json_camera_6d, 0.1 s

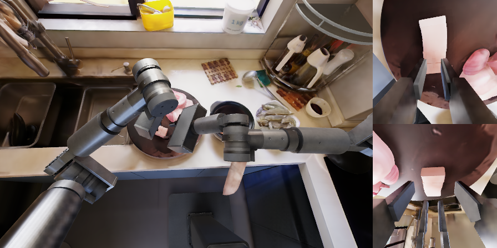R -65 29 598, -59 12 80, -34 86 -39, 49. L -108 7 595, -10 38 92, 37 -84 38, 17. Camera 654, 5 -40 -92
{"right": {"position": [-0.065, 0.029, 0.598], "rotation": [0.730, 0.499, 0.466, -0.340, 0.858, -0.386], "gripper": 0.049}, "left": {"position": [-0.108, 0.007, 0.595], "rotation": [-0.922, -0.383, 0.058, 0.375, -0.844, 0.384], "gripper": 0.017}}

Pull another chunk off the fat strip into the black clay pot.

{"right": {"position": [-0.065, 0.028, 0.600], "rotation": [0.731, 0.502, 0.463, -0.344, 0.856, -0.385], "gripper": 0.050}, "left": {"position": [-0.108, 0.007, 0.595], "rotation": [-0.922, -0.383, 0.058, 0.375, -0.844, 0.384], "gripper": 0.016}}
